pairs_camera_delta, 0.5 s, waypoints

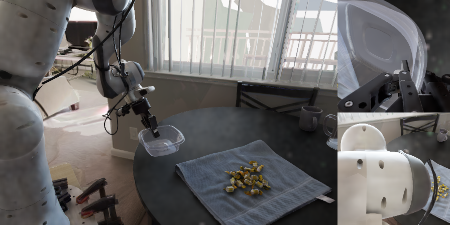R -56 97 968, 46 88 9, -39 11 92, 15. Camera 531, 2 -91 -41

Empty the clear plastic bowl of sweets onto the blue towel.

position x=-5 y=+15 z=+19 rotation rx=+0.1 ry=-1.0 rz=-0.8 grip=-15
